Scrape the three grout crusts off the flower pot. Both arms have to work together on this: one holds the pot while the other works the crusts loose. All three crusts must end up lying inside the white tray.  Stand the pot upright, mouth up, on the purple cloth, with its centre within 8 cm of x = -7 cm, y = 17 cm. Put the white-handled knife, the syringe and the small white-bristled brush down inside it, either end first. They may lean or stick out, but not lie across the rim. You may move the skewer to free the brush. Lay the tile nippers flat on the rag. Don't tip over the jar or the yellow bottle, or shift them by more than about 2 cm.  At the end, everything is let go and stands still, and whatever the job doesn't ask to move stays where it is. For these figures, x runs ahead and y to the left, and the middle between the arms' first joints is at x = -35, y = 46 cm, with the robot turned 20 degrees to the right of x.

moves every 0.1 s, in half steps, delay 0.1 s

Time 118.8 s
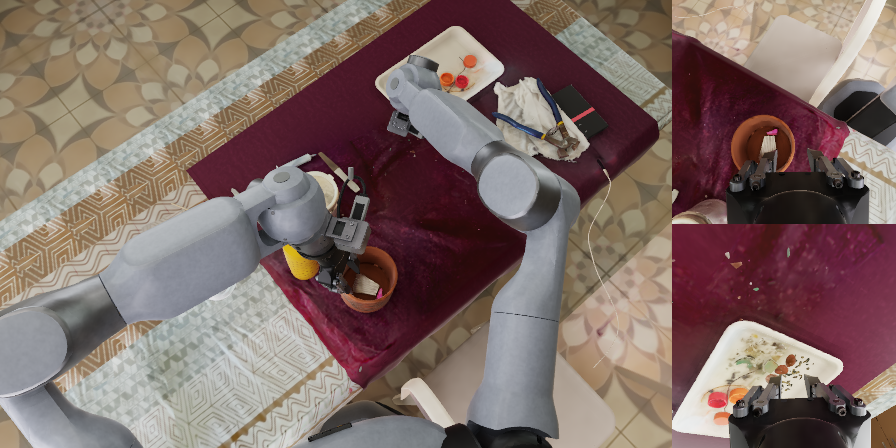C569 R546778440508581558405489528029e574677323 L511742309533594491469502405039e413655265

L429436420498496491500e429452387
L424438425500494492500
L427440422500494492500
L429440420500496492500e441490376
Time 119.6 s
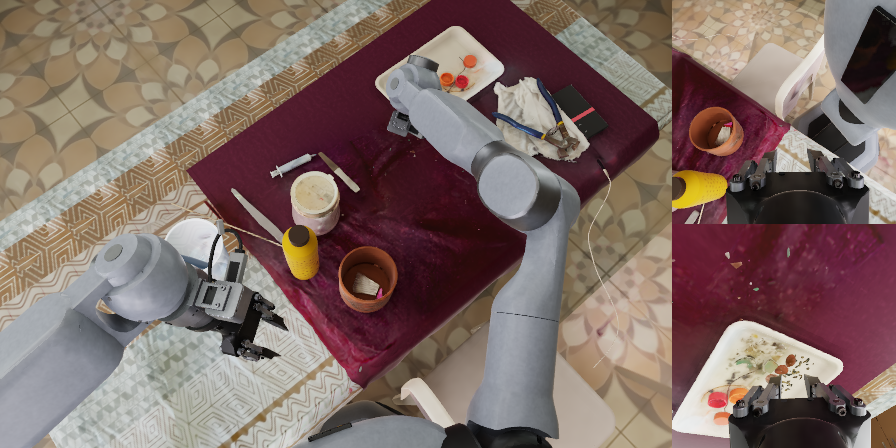C569 R546778440508581558405489528029e574677323 L483716278546589491477503403039e387651221

L487488486e499496471
Le506488493
hold
hold
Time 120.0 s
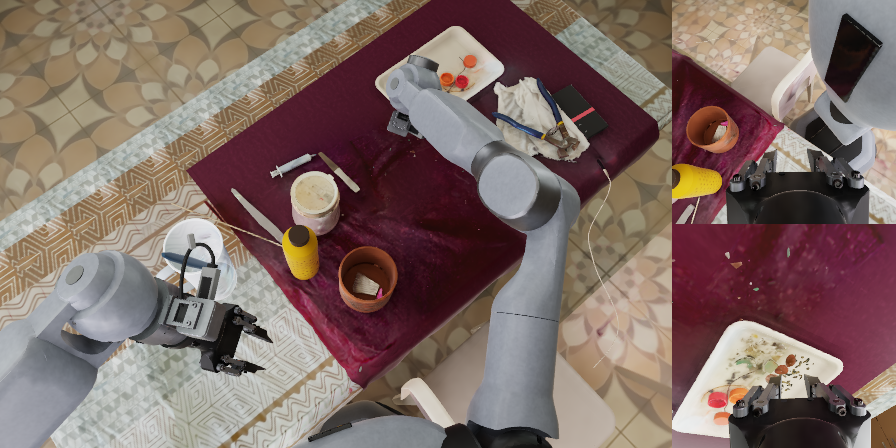C569 R546778440508581558405489528029e573677323 L479713275547588492478504403039e384652213

hold
R487496503502502500500e494502500
R457484508505510505500e478506505
R413472509508520510500e457512508
R375468497508530517500e437520511
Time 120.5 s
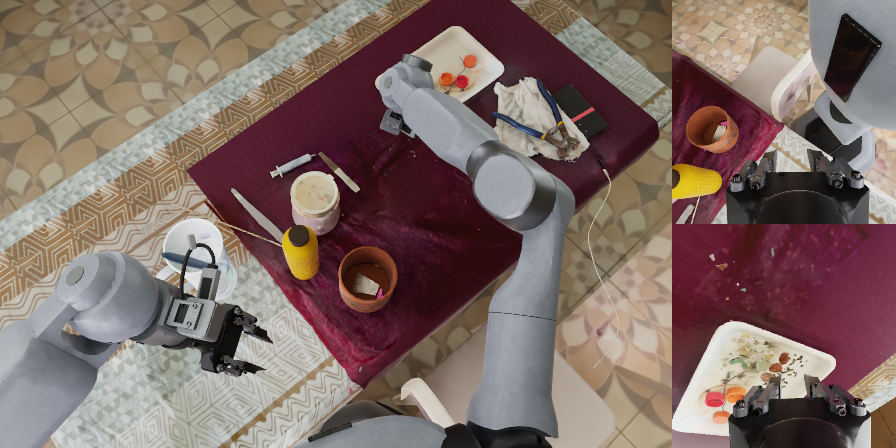C569 R541776441510580559407486534029e570678323 L479713275547588492477504403039e384652213

R348478472501538521500e423526510
R337494436491544527500e416530506
R328510399480546530500e413532501
R330526364467546531500e416534497
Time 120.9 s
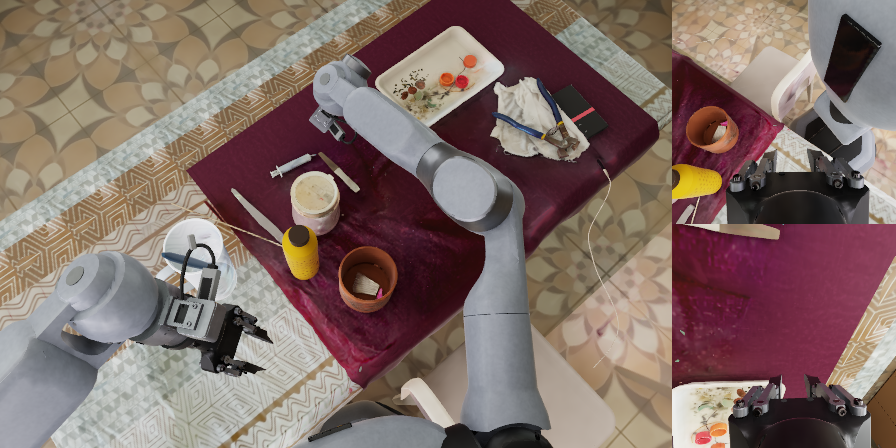C569 R513772432515583554424475560029e556683324 L479713274547588493477504403039e384652213

R335532345462542529500e421534494
R354528343459536525500e432530491
R385518366464526520500e447524491
R428510416476516513500e470516495
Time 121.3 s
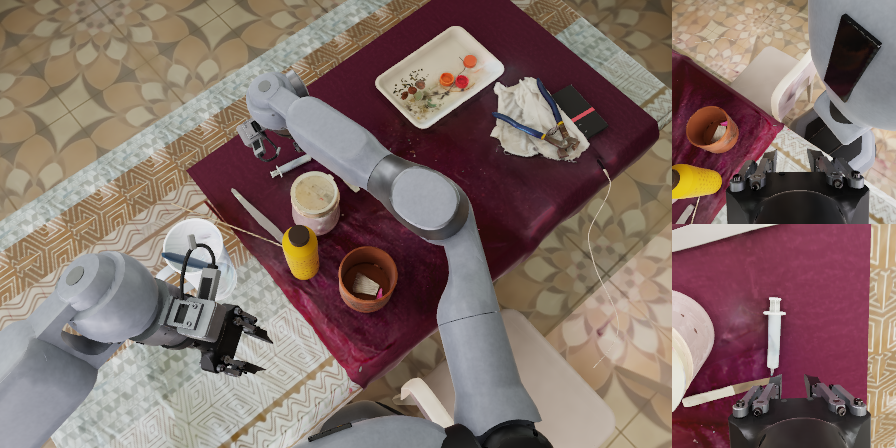C569 R482778401510596526449483584029e541689323 L479713274547588492477504403039e384652213

R473504468490506506500e488508497
R493502494
hold
hold
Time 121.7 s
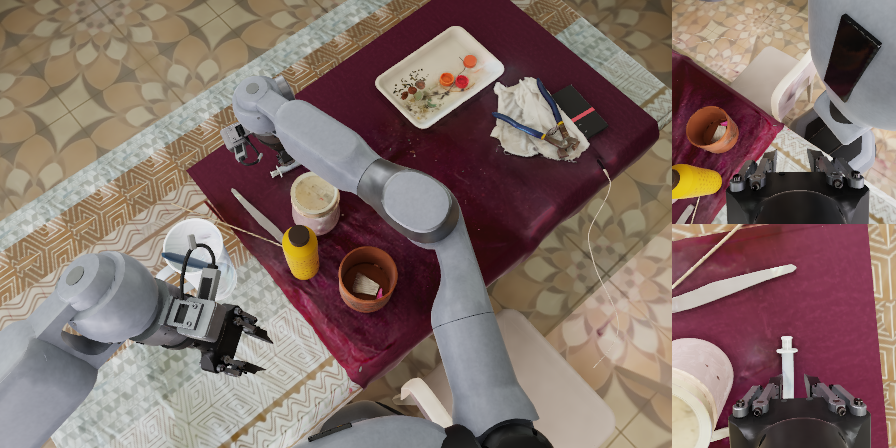C569 R476779394507598518453487588029e538691323 L479713274547588492477504403039e384652213

hold
R496504499
R495506497
R495510497500498500500
R495510495
R495510495
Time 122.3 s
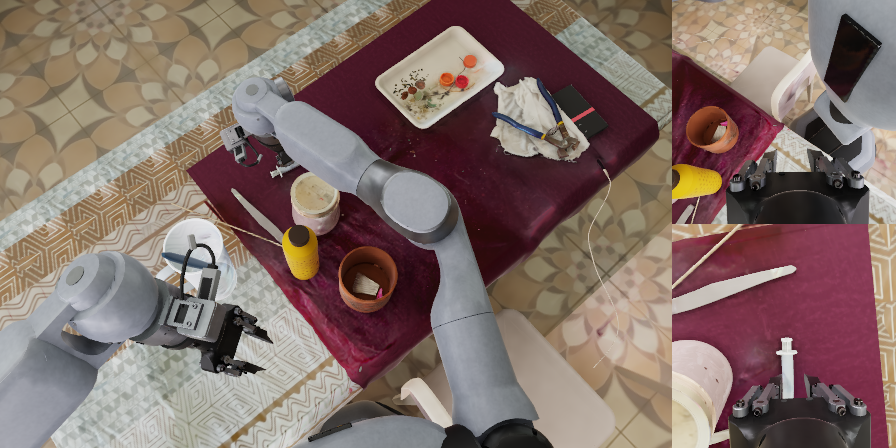C569 R476780394507598519453487587029e538691323 L479713274547588492477504403039e384652213

R497510497500498498500
R497510497e490492498
R497512497500496498500e490492498
R500506502
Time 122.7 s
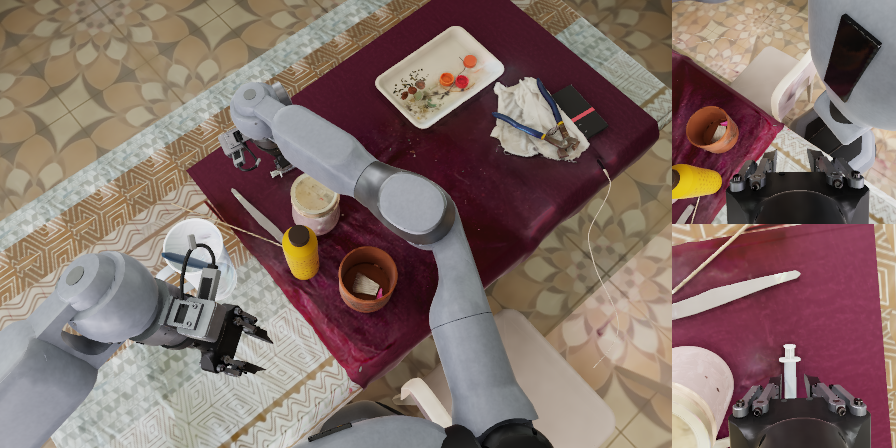C569 R475782393507598518452487587029e537691322 L479713274547588492477504403039e384652213

R496506499
R497506497
R500510498
R500510498
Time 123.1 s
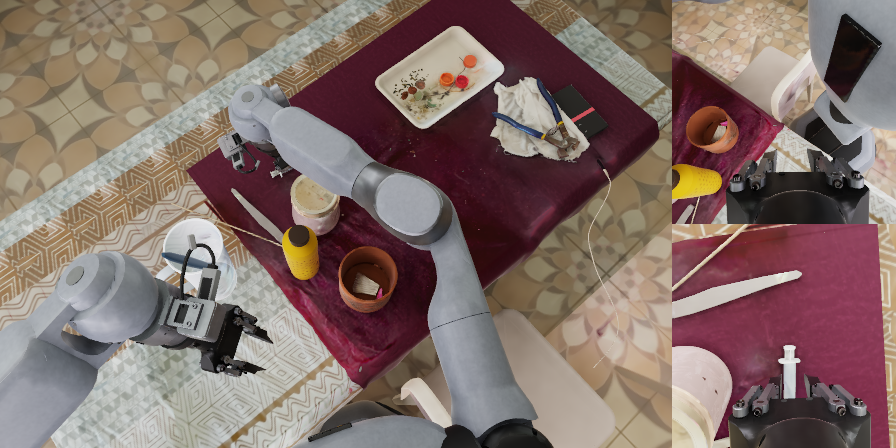C569 R474783393507598519451487586029e536691322 L479713274547588492477504403039e384652213

R500512498
R500512500
R500512500
R500512500
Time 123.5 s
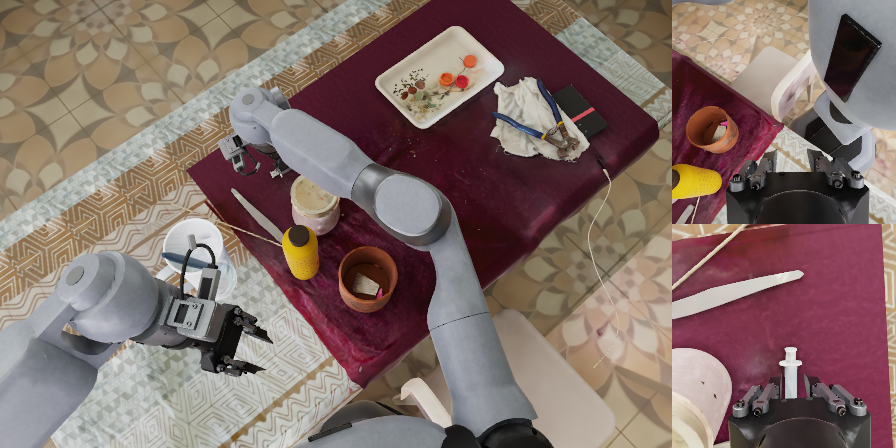C569 R474785393507598519451487586029e536692322 L479713274547588492477504403039e384652213

R500512500
R500512498
R500510498e496496499
R498510500e494496499
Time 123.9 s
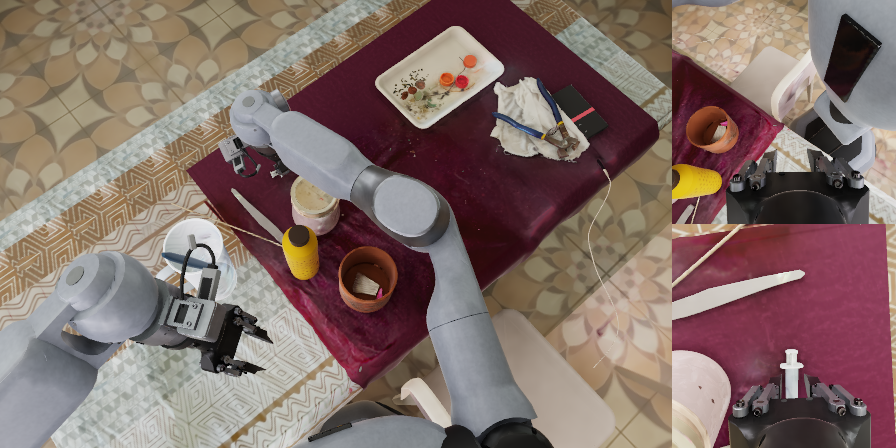C569 R474787392507598519451487586029e536693322 L479713274547588492477504403039e384652213

R501504502
R500504502
R502506500
R502508500
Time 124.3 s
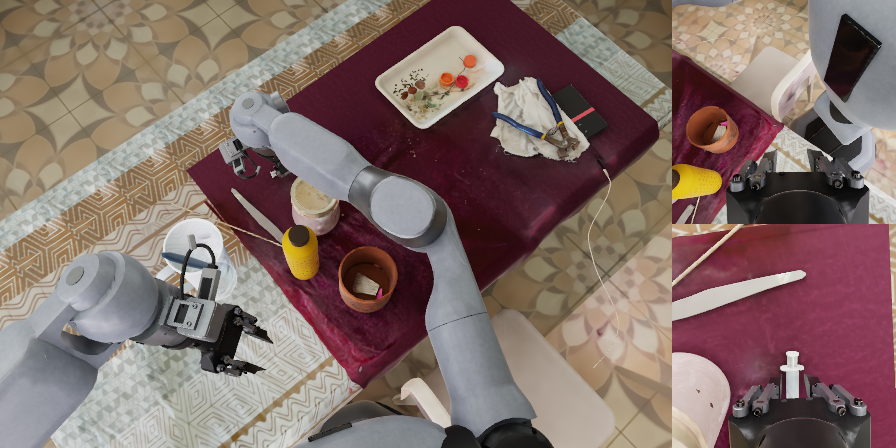C569 R474788393508598519451487586029e535693322 L479713274547588492477504403039e384652213

R500510500
R500510500
R500508500
R500500500
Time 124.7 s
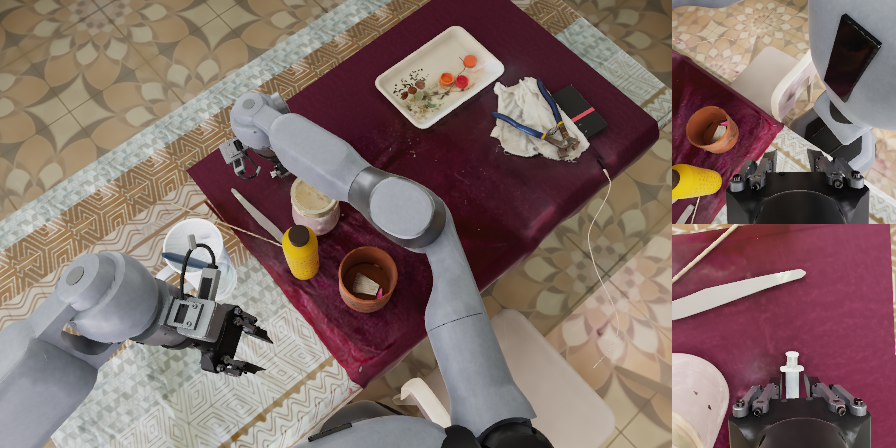C569 R474789393507598519451487586029e535693322 L479713274547588492477504403039e384652213

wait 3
R500500500
R500498500
R500498500500500500492
R500498500500500500492
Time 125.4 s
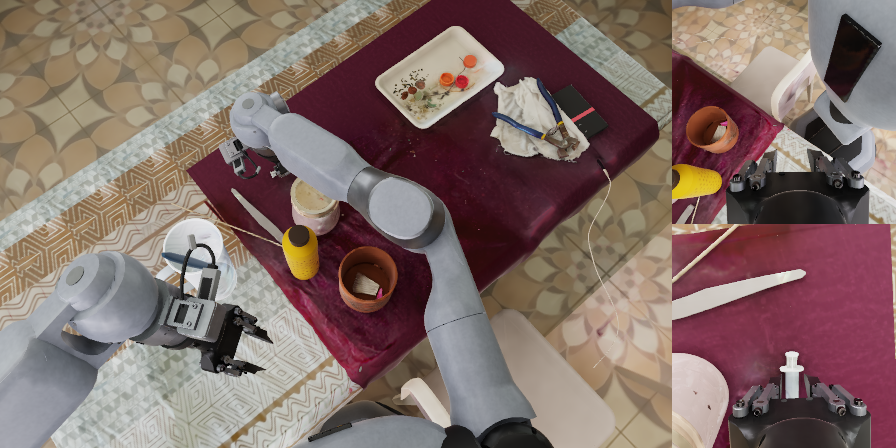C569 R474789393508598519451487586028e534693322 L479713274547588492477504403039e384652213

R500498500500500500484
R500498500500500500485
R500498500500500500488
R500500500500500500489
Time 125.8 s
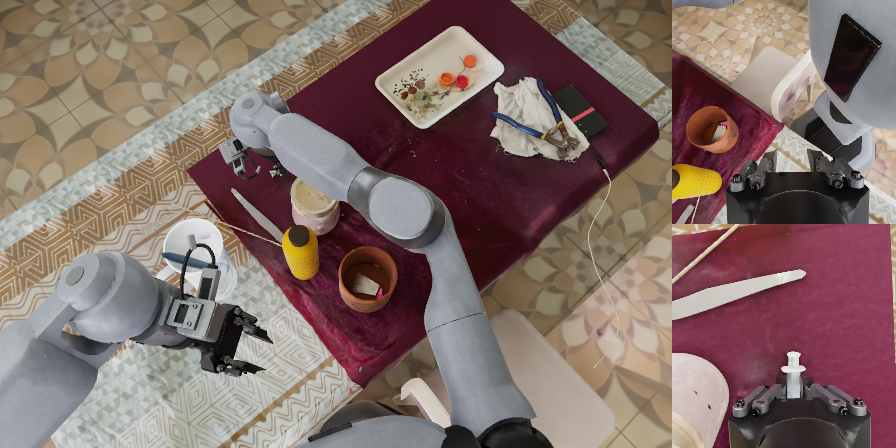C569 R474789393508598519451487586015e534693322 L479713274547588492477504403039e384652213

R500500500500500500494
R500500500500500500494
R503452497500500500494
R504404493
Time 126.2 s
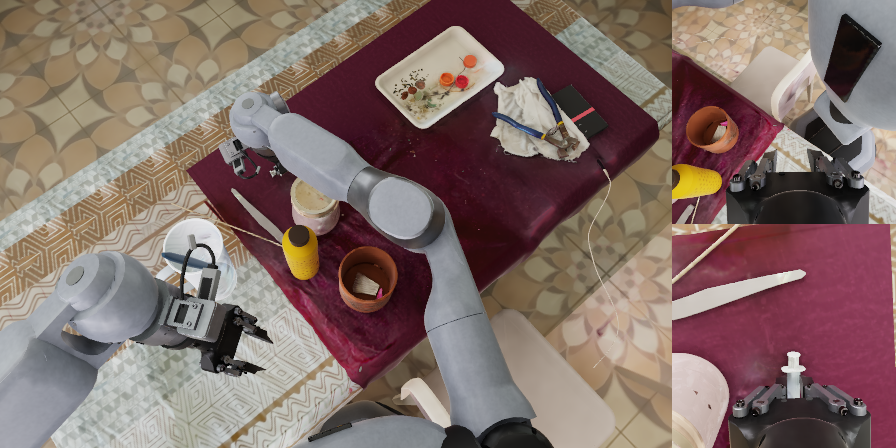C569 R474788392508598518451488586015e535691322 L479713274547588492477504403039e384652213

R506374491
R510378478
R506430483
R498476493
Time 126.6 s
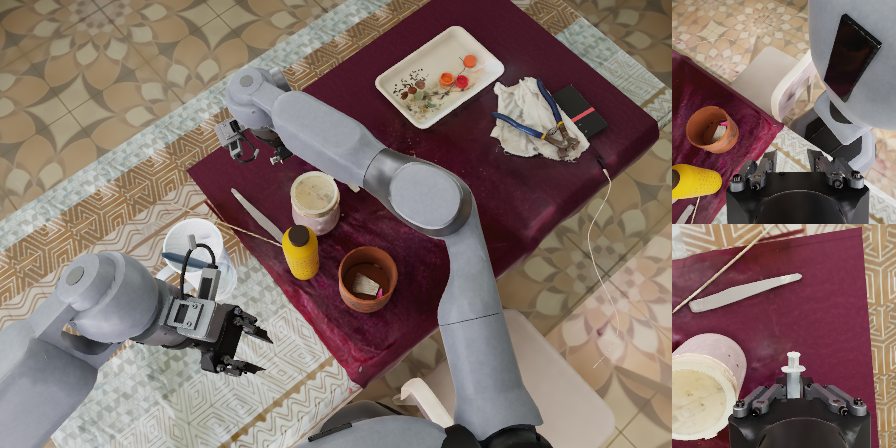C569 R476766390508598519451487586015e541679322 L479713274547588492477504403039e384652213

R499506496
R499504498
Re499492498
hold
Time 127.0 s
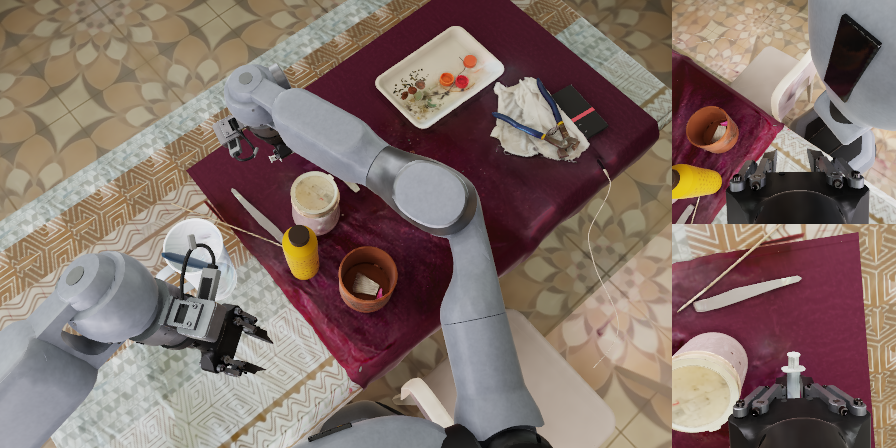C569 R476765389508598519451487586015e542678322 L479713274547588492477504403039e384652213

hold
hold
hold
hold
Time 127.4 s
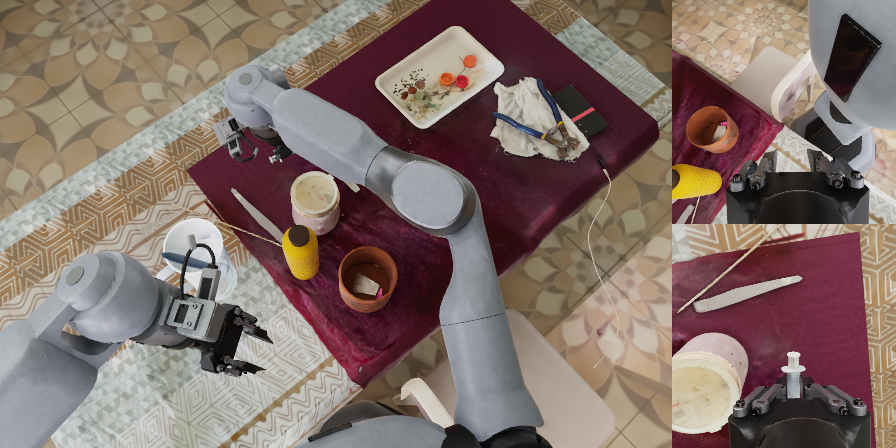C569 R476765389508598519451487586015e541677322 L479713274547588492477504403039e384652213

hold
hold
hold
R506496501e508492500
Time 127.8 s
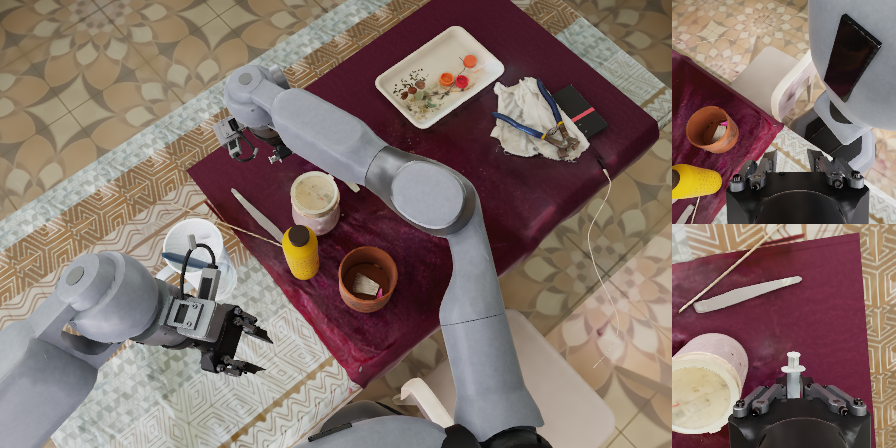C569 R476765389508598519451487586015e542676322 L479713274547588492477504403039e384652213

R520484503502496500490e521474499
R545468503502490500490e543450494
R572456500500486498490e563428489
R596454489498486500490e578414478
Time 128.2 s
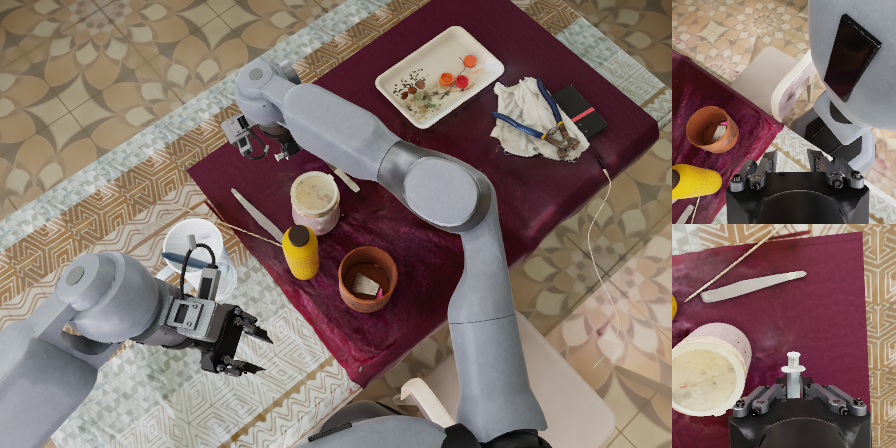C569 R481761389506598519447487584015e548669320 L479713274547588492477504403039e384652213

R615458471493488502490e593404466
R633466447486492507490e605400450
R636476419480496515490e615402436
R631486391475504525490e625412422
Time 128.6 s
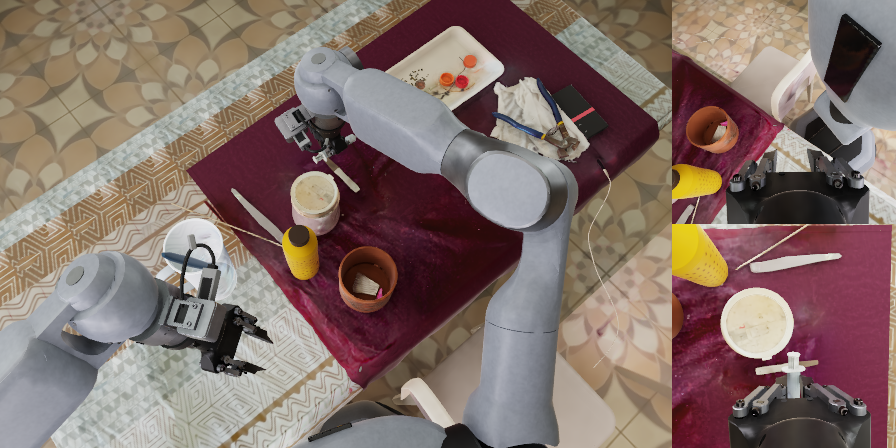C569 R503753381498599512441489580015e566651313 L479713274547588492477504403039e384652213

R612492365471510534490e627428413
R578492344466514543490e625446406
R543486340466520551490e619464404
R509476343469522556490e610482406
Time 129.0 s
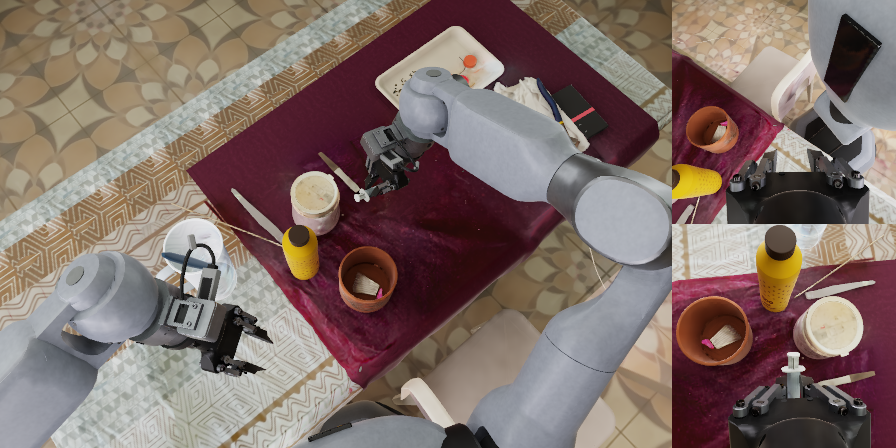C569 R520749355470595493451491587015e591638296 L479713274547588492477504403039e384652213

R484466358471522557490e598496415
R467458376474522555490e582508428
R465458402478520546490e566514442
R469464428483514535490e548514458
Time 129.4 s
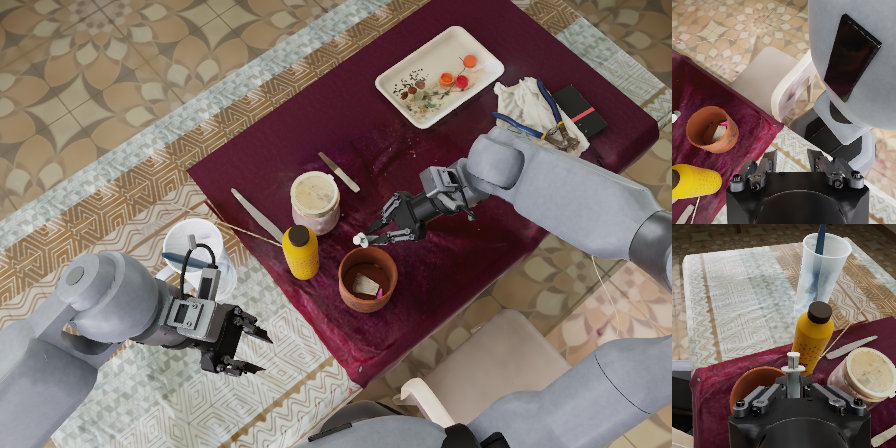C569 R516742329433573485469492595015e609637280 L479713274547588492477504403039e384652213

R480476458490508522490e527510476
R492490482496502509490e511506490
R499498496
hold
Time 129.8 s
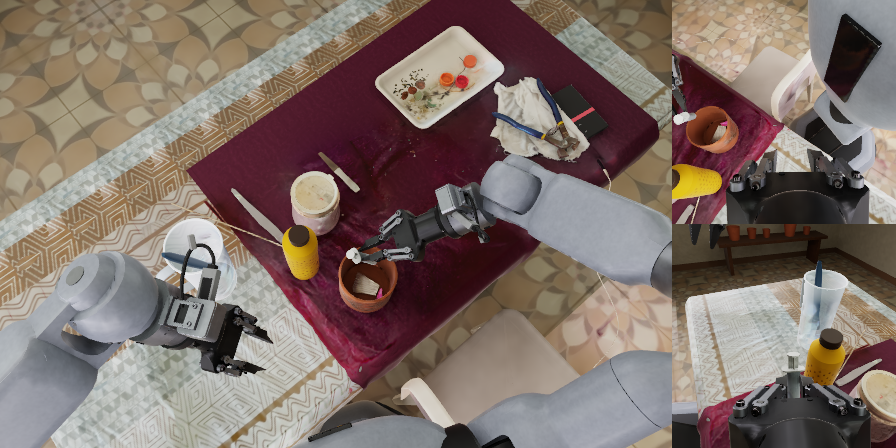C569 R512737321423562484475494597015e615638275 L479713274547588492477504403039e384652213

hold
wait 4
R498512500
R499524498
R500532498
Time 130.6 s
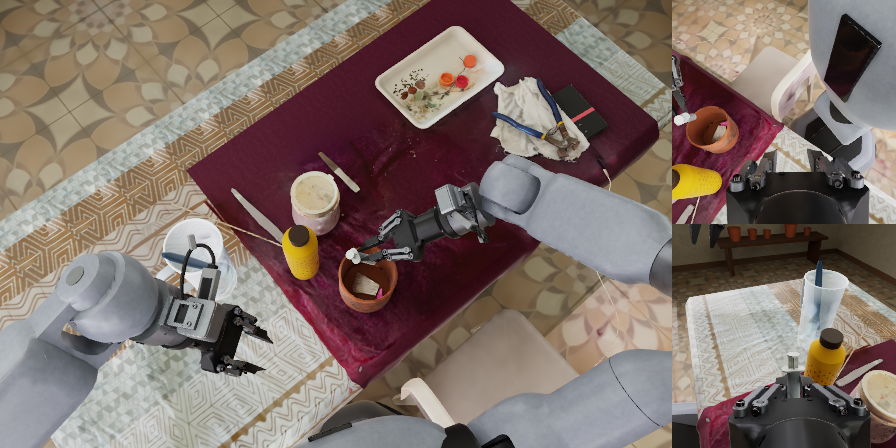C569 R512739322423562484475494597015e615639276 L479713274547588492477504403039e384652213

R500532498
R500526498
R500524498
R500528498
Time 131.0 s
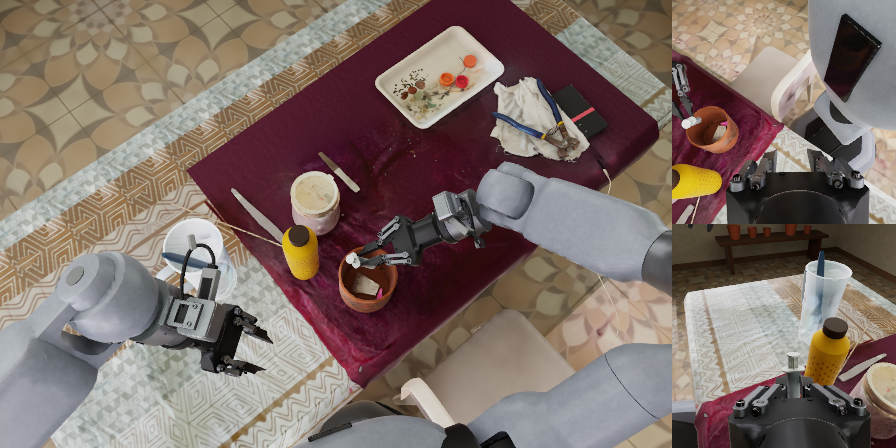C569 R512744321423562484475494597015e615641279 L479713274547588492477504403039e384652213

R500532498
R499532498
R500526500
R500524500
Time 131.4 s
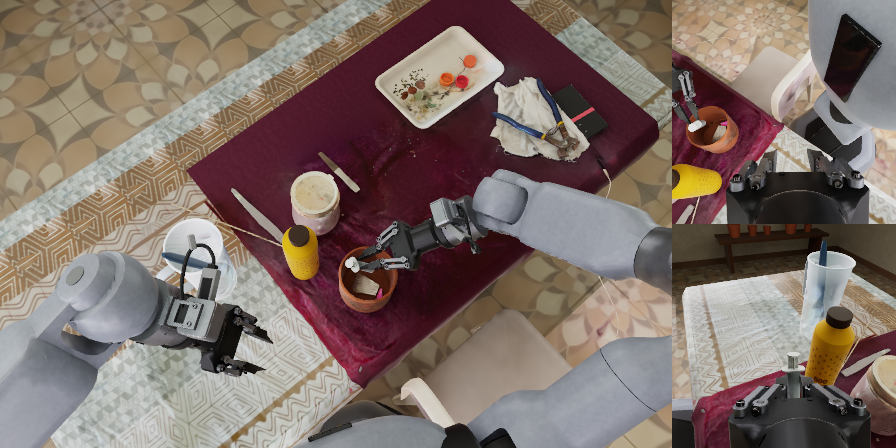C569 R512750321423562484475494597015e614643283 L479713274547588492477504403039e384652213

R500528500
R500530500
R500530500
R500526500
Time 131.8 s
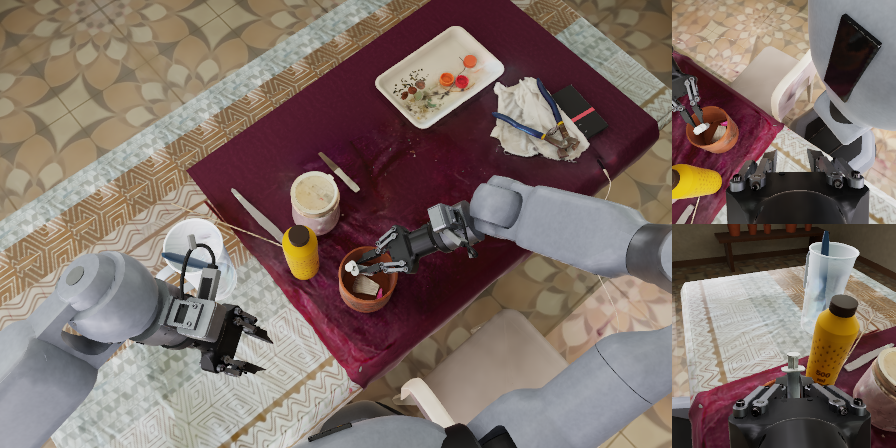C569 R512755321423562484475494597015e613645286 L479713274547588492477504403039e384652213

R500526498
R500528500
R500530500
R500530500
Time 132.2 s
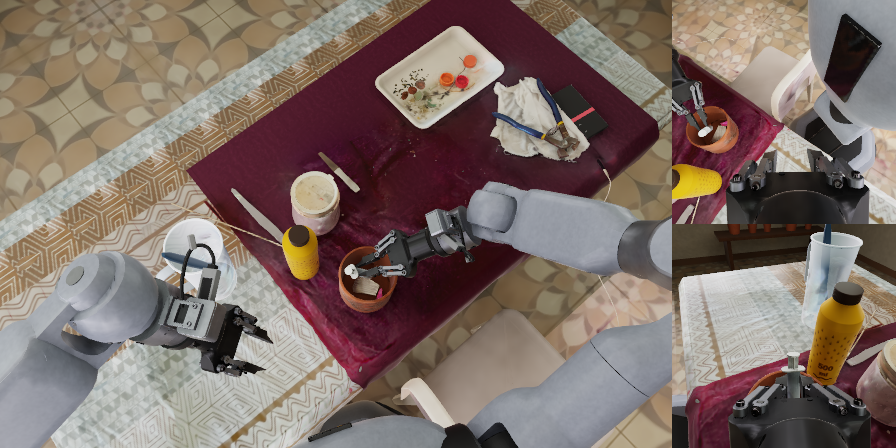C569 R512761321423562484475494597015e613648289 L479713274547588492477504403039e384652213

R500522500
R502522500
R502524500
R502518500498500500517
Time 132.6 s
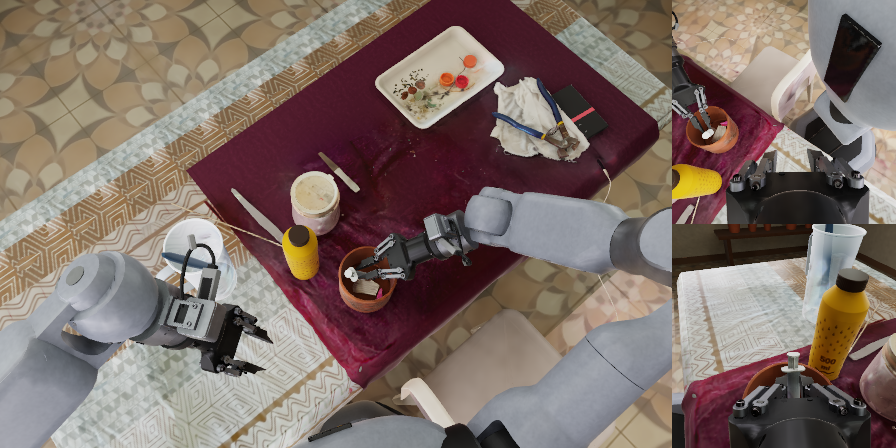C569 R512766321423562484475494597015e612650292 L479713274547588492477504403039e384652213

R500506500500500500517
R500500502500500500514
R500500500500500500505
hold
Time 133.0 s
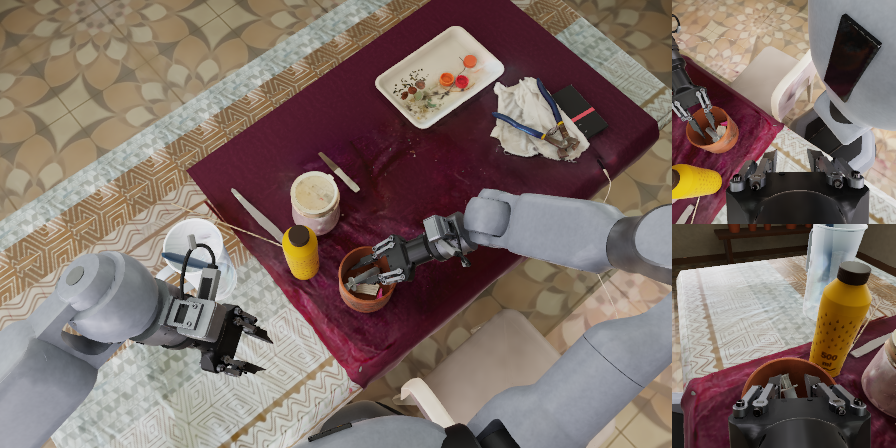C569 R512767321423562484475494597030e611651293 L479713274547588492477504403039e384652213

hold
hold
R500468500
R500436500
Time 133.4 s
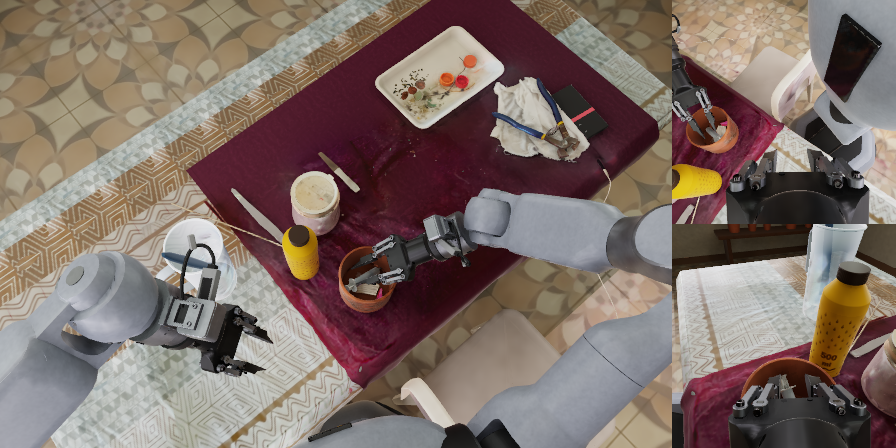C569 R512766321423562484475495597031e612650292 L479713274547588492477504403039e384652213

R507414504
R516412504
R511446505
R503482503
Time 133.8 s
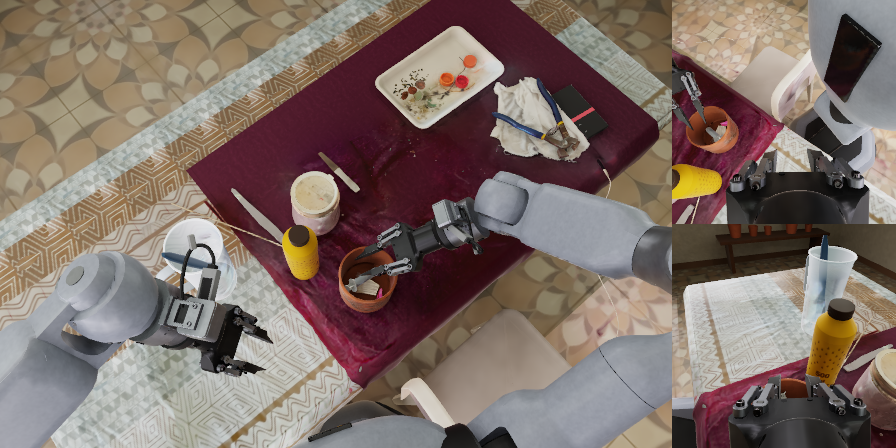C569 R513751321423562484475494597031e615644283 L479713274547588492477504403039e384652213

R503502497
hold
hold
hold
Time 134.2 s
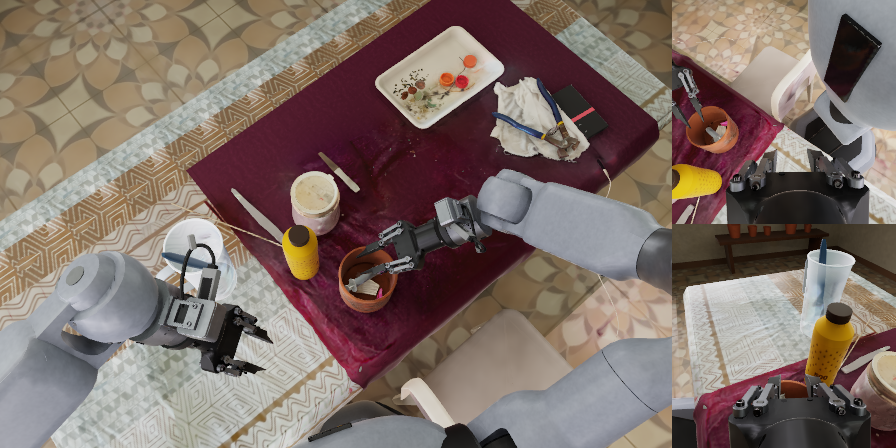C569 R514750321423562484475494597031e615643282 L479713274547588492477504403039e384652213

hold
R500502508499504498500e496496501
R497506534497514495500e485492509
R497514569496526493500e470486519
R500522599493538488500e455484530
R505530621490546483500e443482539
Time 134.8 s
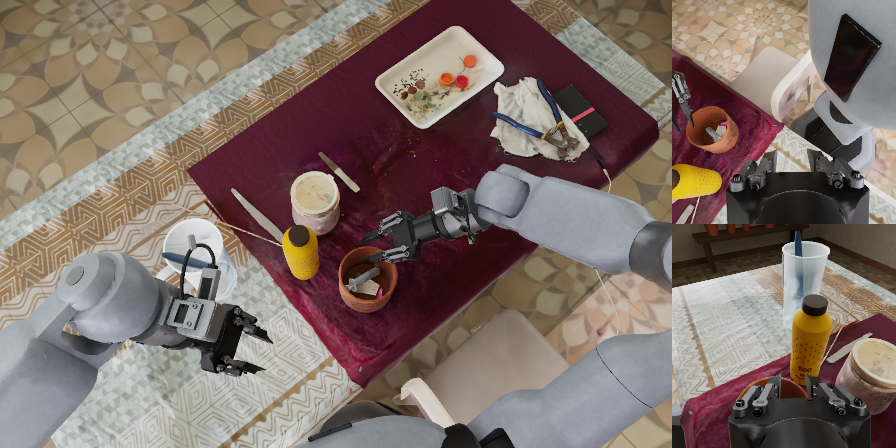C569 R513752331424565492489499599031e610641285 L479713274547588492477504403039e384652213

R507538634488550481500e432486547
R510546639488554481500e423490553
R514552633489556479500e414496555
R513558619487552478500e410502554
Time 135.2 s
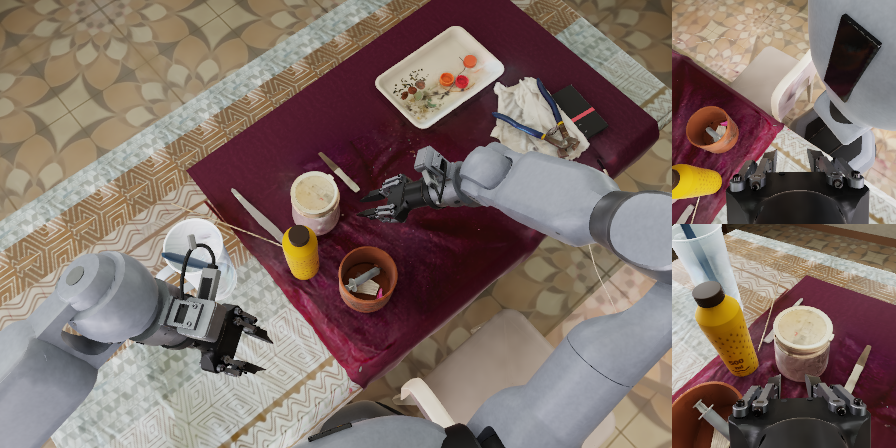C569 R515760358435575514528507596031e597639294 L479713274547588492477504403039e384652213

R506560600485548480500e410510554
R500560582485544480500e411518550
R493558562486538482500e417520543
R487554542485532484500e427524537
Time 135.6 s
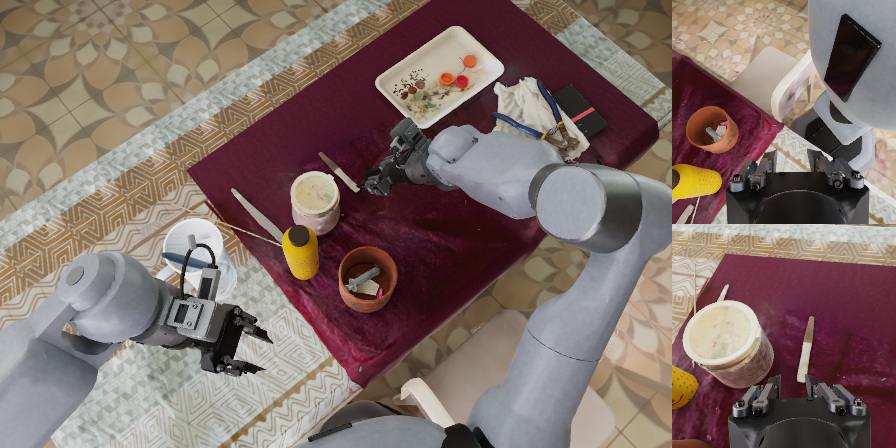C569 R517771376453585524560511579031e579640303 L479713274547588492477504403039e384652213

R485548525486524488500e439524530
R484534515492516492500e453518521
R492522508495510495500e472512512
R493510502e488506505
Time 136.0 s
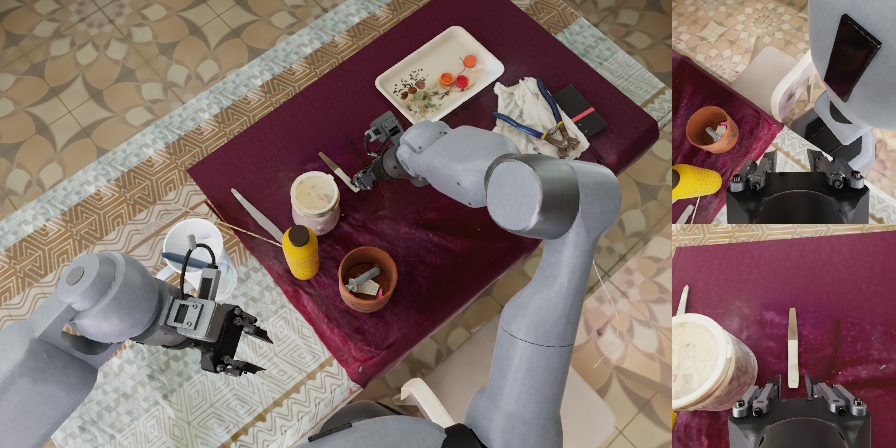C569 R514780381464590523573512567031e568644309 L479713274547588492477504403039e384652213

R498504501
R498502501
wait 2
R497502503
R497506505
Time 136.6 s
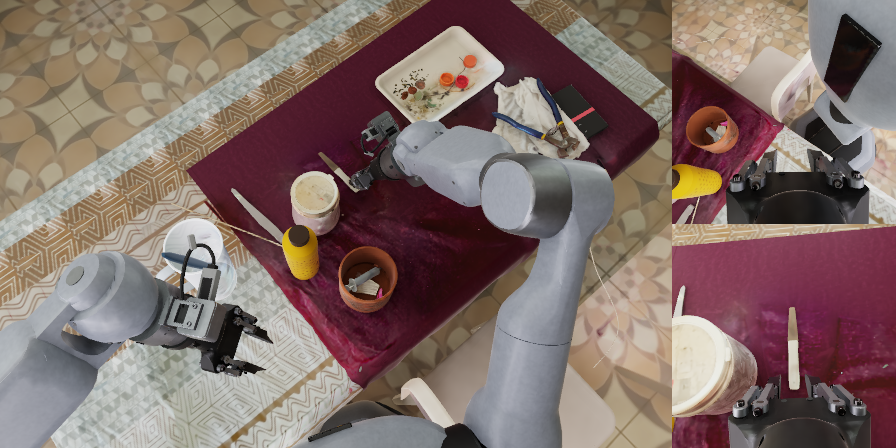C569 R514781381465591523574512567031e566645309 L479713274547588492477504403039e384652213

R495508505
R495508503
R495506505
R494506507
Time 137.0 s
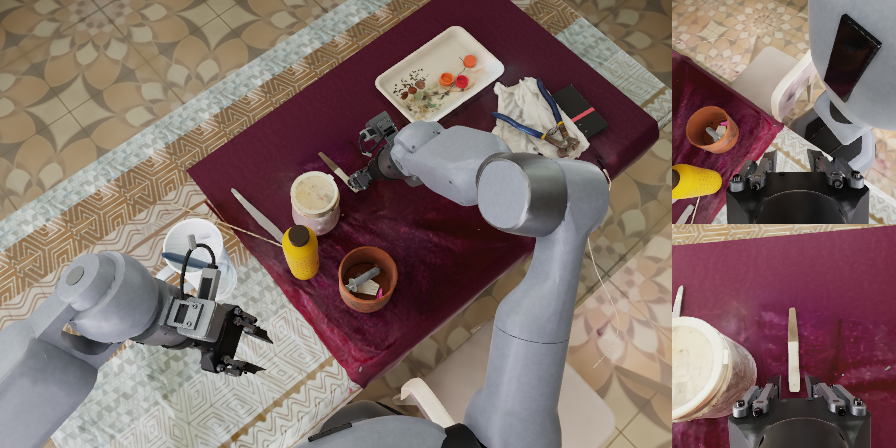C569 R513782381465591523574512566031e566646310 L479713274547588492477504403039e384652213

R494508507
R495508505e509512506
R495508505e511512507
R497504503
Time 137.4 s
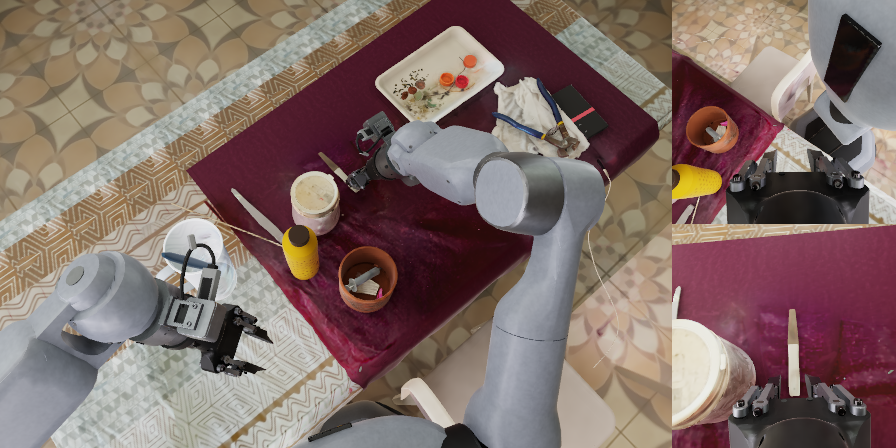C569 R512783382465591523574512566031e566647311 L479713274547588492477504403039e384652213

R499506504
R501508504
R500510502
R498510501
